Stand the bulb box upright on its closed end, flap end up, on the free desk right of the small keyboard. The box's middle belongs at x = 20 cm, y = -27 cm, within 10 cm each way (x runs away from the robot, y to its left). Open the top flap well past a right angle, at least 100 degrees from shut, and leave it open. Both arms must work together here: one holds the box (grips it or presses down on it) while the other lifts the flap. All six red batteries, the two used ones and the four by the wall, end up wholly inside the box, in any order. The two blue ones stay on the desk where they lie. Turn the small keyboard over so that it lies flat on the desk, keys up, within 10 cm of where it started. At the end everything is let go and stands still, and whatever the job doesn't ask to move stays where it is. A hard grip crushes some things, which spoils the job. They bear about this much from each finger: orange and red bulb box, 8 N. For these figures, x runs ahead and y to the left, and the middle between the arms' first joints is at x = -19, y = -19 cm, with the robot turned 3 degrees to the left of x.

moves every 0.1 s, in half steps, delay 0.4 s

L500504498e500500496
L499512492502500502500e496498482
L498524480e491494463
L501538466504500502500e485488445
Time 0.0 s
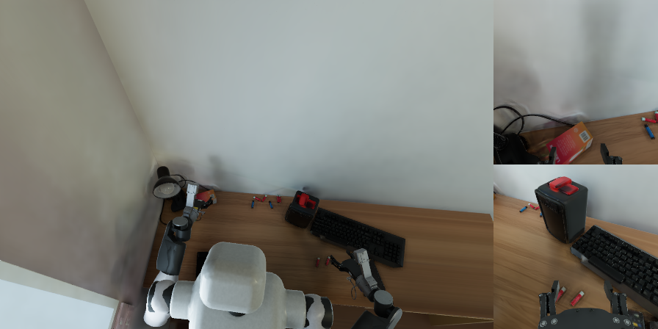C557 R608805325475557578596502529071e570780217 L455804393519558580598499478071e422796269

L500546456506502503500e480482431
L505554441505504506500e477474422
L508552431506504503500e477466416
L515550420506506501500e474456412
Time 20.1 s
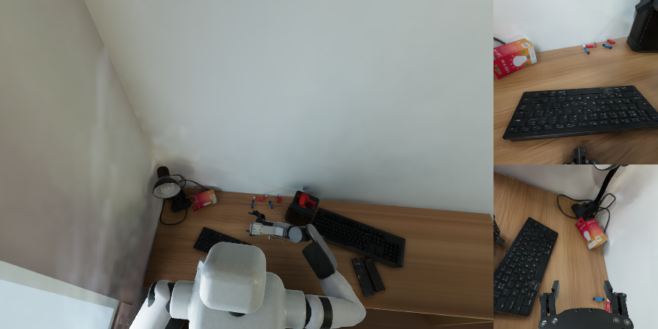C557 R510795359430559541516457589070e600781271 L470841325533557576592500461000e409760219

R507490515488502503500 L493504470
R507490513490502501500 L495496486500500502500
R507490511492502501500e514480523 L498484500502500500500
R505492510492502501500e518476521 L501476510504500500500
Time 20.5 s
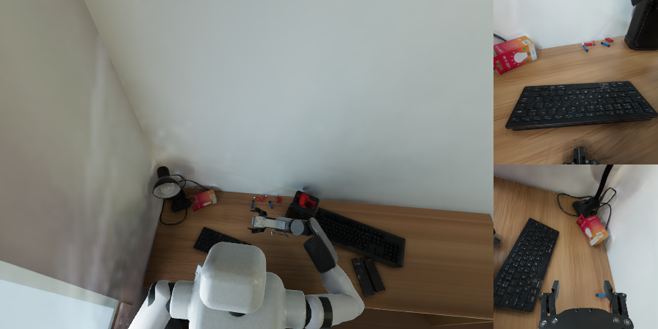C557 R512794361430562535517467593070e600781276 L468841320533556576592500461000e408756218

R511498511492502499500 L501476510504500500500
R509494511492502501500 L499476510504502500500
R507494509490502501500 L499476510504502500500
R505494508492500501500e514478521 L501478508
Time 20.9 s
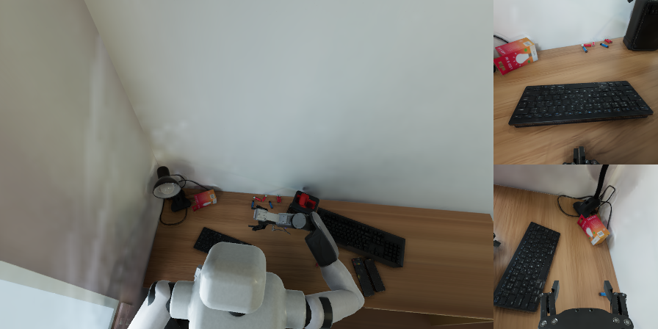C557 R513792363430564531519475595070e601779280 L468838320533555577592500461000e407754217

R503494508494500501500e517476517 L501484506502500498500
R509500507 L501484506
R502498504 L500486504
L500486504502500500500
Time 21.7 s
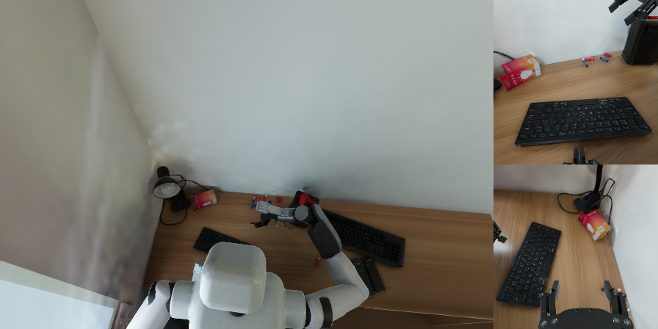C557 R515791365430566527520482596070e604774285 L469829324534551579592500461000e406752217

L500492504502500500500
L500494502
L498494502
L498492502
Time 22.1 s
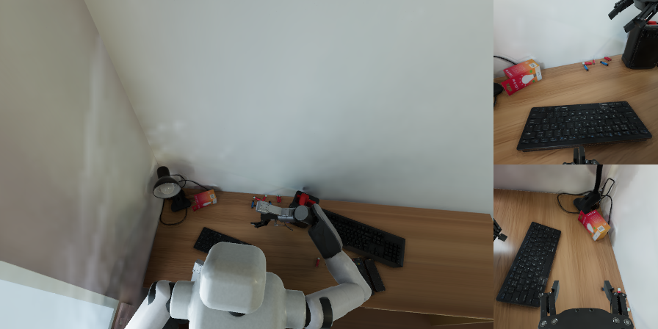C557 R515791365430566527520482596070e605772285 L469826325534549580592500461000e404752218

L500494502500500500500
Re510488501 L500496500
Re510486501 L500496500502500500500e489498507
L498494502e487498509
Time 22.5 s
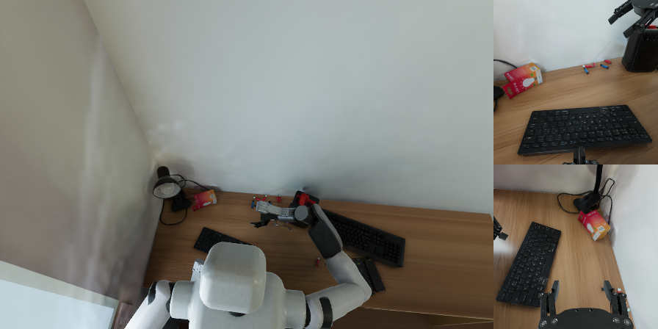C557 R515791365430566527520483596070e606772285 L469824326534548581592500461000e404752218

L502494502
L500494502
L500494502502500498500
L500496502
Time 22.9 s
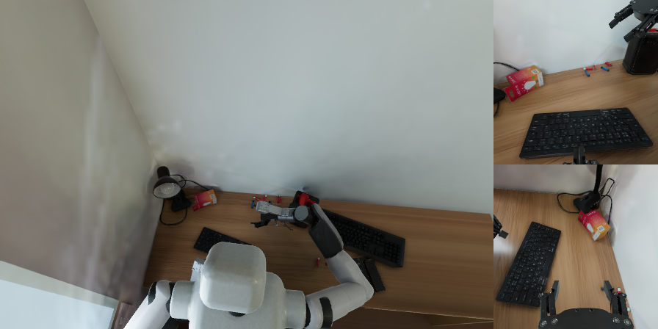C557 R515791365430566527520482596070e607771285 L469823327534547581592500461000e403751219

hold
hold
hold
hold
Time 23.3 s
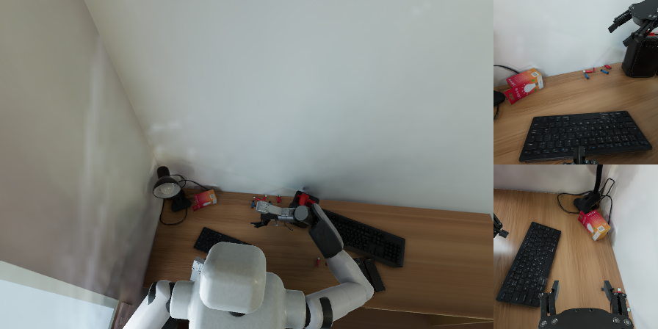C557 R515791365430566527520482596070e607771285 L469821328535546582592500461000e402752219

hold
L490498527496496502500
L485492556494490501500
L484478574498488500500
L484478576498488500500
L483478578500488500500
L482478576498486500500
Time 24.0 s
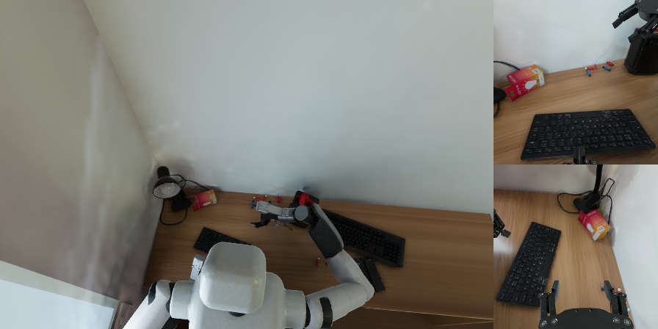C557 R515791365430566527520482596070e607770285 L468822332532550581593499464000e403755220

L482478574498486500500
L484476576496488500500
L484476574496488500500e513562559
L483474578498488500500e523564560
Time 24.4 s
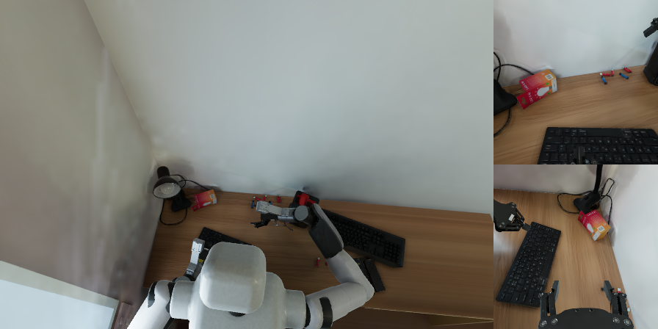C557 R515791365430566527520482596070e607770285 L464820346524552582596499472000e407767226

L483476578498488500500
L480482576498486500500
L482484576498486500500
L482488576496486500500
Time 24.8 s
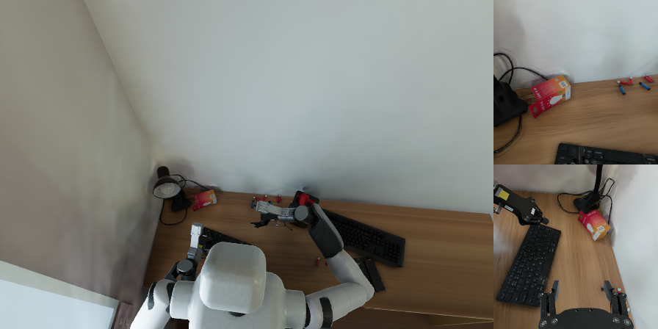C557 R515791365430566527520482596070e607770285 L461817360517556581598498480000e411779236

L482486576496486500500
L480490574496484500500
L480494576496482500500
L482498574496482498500
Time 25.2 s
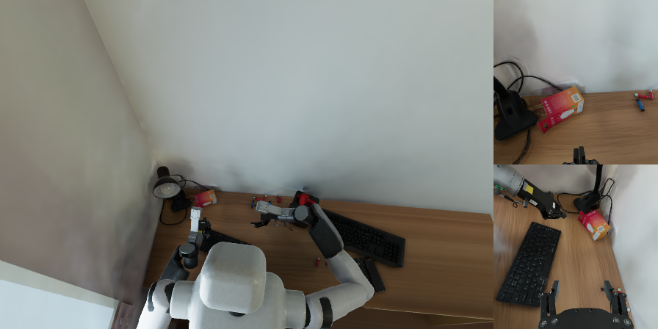C557 R515791365430566527520482596070e607770285 L457816374509560580599498490000e420790249

L484502572494482499500
L482508570492482501500e533510585
L486508565494482499500e519502581
L490502545496490500500
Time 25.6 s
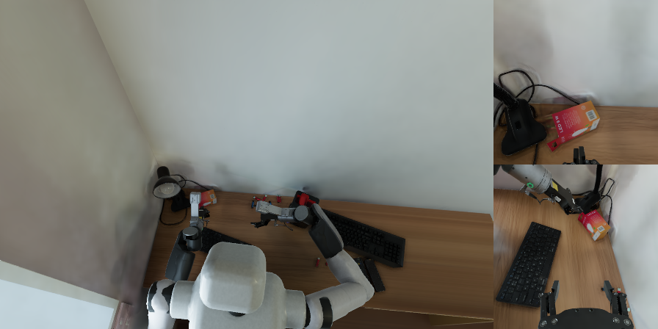C557 R515791365430566527520482596070e607770285 L452815389499563578600499502000e430797265

L493502535496492500500
L491506533496490500500
L493506533496490500500e495494541
L492504527498492500500e483492536
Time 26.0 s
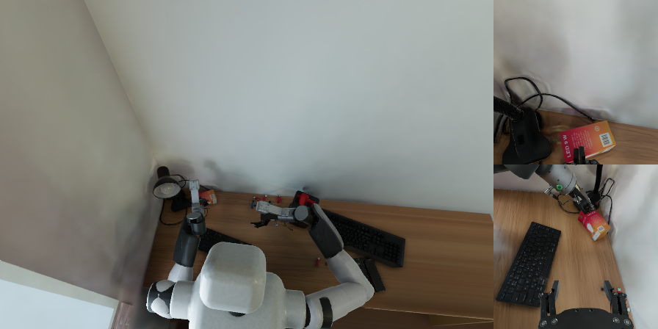C557 R515791365430566527520482596070e607770285 L449817400491567574599499513000e436799279

L492502523498496502500
L495504516498496502500
L497502516498496500500
L497502514498496500500e484492523
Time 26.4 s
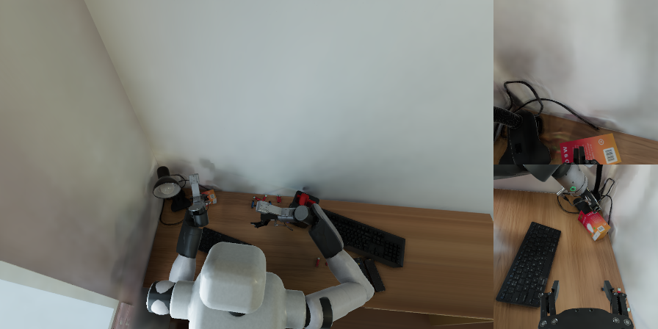C557 R515791365430566527520482596070e607770285 L447818406486569571598499520000e437798286

L495502514498494500500e478492524
L491502515
L499500508
L500500504
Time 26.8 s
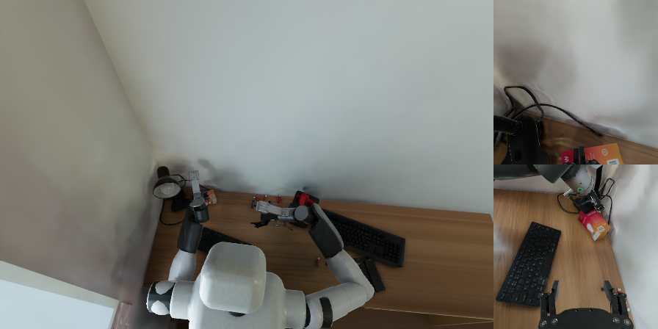C557 R515791365430566527520482596070e607770285 L447819409485571569597499522000e437797290

hold
hold
hold
hold
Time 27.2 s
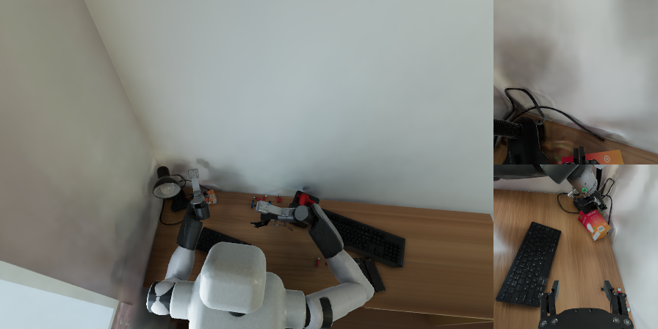C557 R515791365430566527520482596070e607770285 L446819411483571569597500524000e434796293

L498506502
L499510506
L497514506500498502500
L497512506
L499512506500498500500e483494510
L497512506e479494512
L495512506
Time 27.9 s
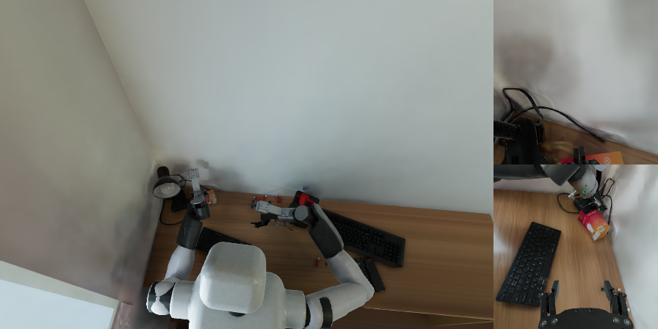C557 R515791365430566527520482596070e607770285 L445821412482570569597500525000e433796293

L496514504
L496512504
L496512502
L498512502
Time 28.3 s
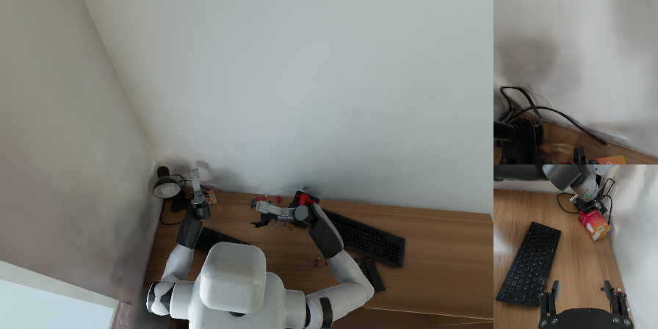C557 R515791365430566527520482596070e607770285 L445824413482570569597500526000e431795294

L500508500
L498508498
L498510500
L498512498
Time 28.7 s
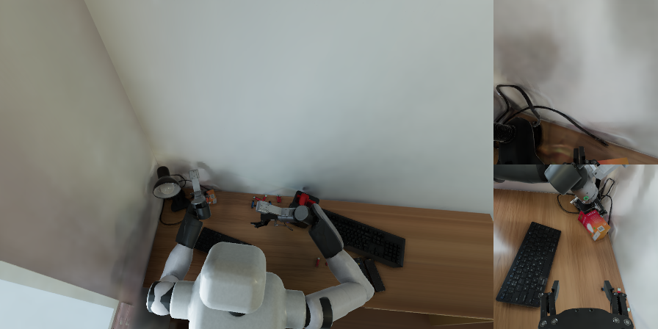C557 R515791365430566527520482596070e607770285 L445826414482570569597500526000e431795295

L500514498
L500510498
L498506496
L498504496
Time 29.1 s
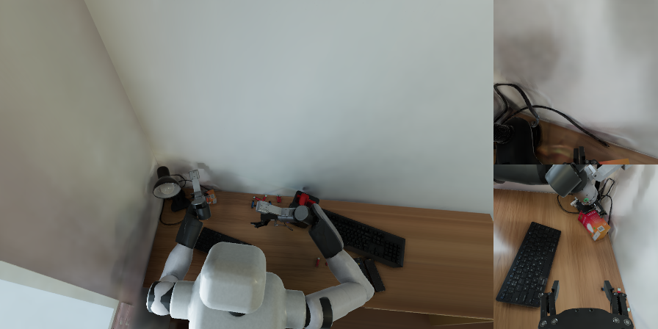C557 R515791365430566527520482596070e607770285 L445827414482570569597500526000e430795295

L498502498
hold
hold
L509502493
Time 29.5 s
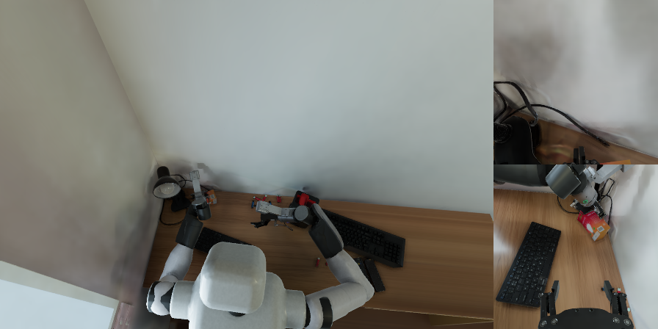C557 R515791365430566527520482596070e607770285 L445828414482570569597500526000e431795294

L521502488
L540502478500504500500
L552500473500506500500
L556500471
L556500471500504498500
L554500471500506498500
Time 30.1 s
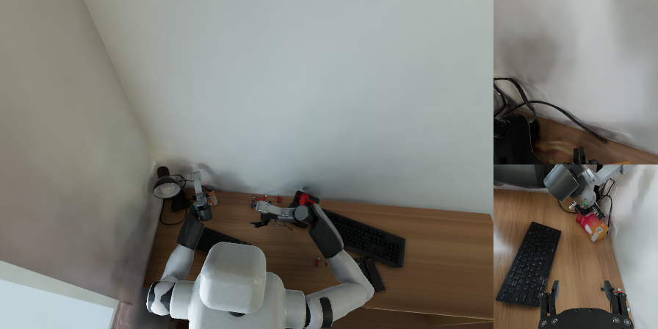C557 R515791365430566527520482596070e607770285 L448828412482570569597501525000e432796293

L552500469500506500500
L554500469500506500500
L555500467
L553500467500504498500
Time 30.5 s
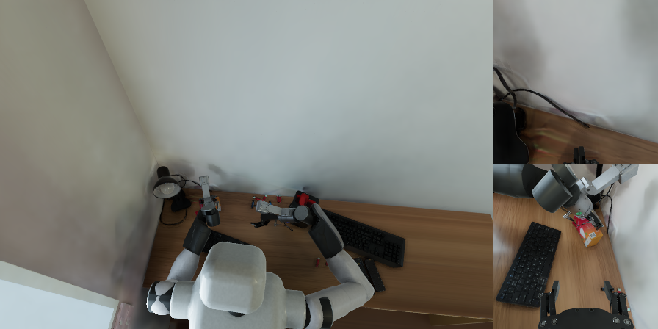C557 R515791365430566527520482596070e607770285 L459829406484570569598501522000e436797290

L554500469500506498500e507502489
L542500474e503502494
L532500479500504500500
L517474488500502500540
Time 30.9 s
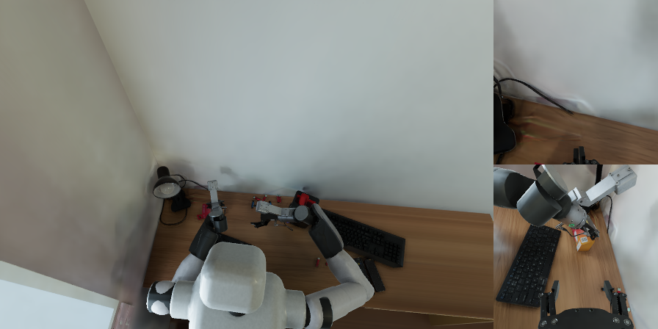C557 R515791365430566527520482596070e607770285 L469829400487570570598501518000e439798286

L504446498500500500540
L479432484502500498540
L455432464502500498529
L438456457500502500516
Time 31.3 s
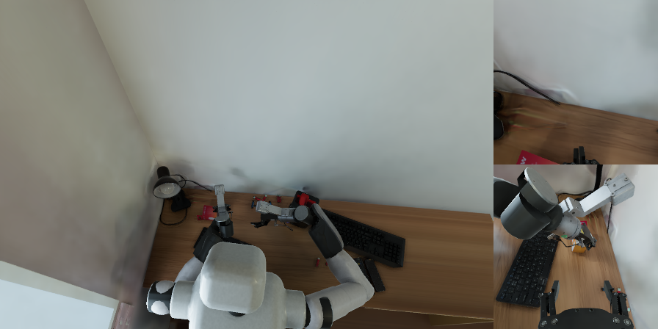C557 R515791365430566527520482596070e607770285 L475828395488571570599501516009e440798284

L437474463500504498507
L443482471500504500500
L440486475502506500500
L438490477500508500500
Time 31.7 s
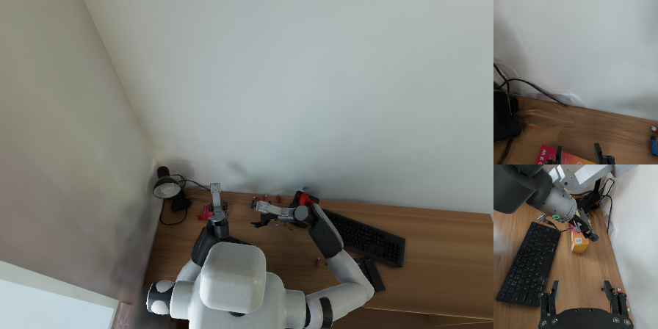C557 R515791365430566527520482596070e607770285 L468815389489571570599501515056e438799280

L436494477
L461494487500502502500
L471496488e451484488
L471496488500504500500e443480489
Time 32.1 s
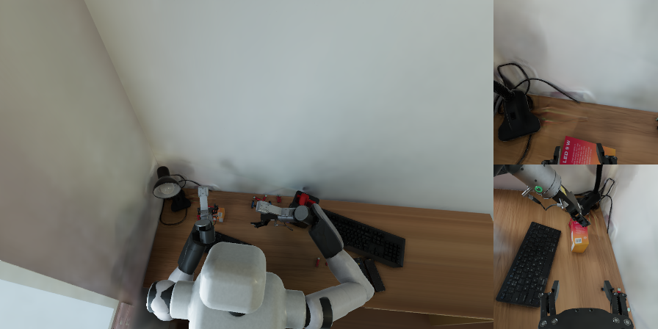C557 R515791365430566527520482596070e607770285 L457813384493571570600500509058e429798274

L465494491
L473496492
L481498492500502500500e457480492
L485498493e453478496
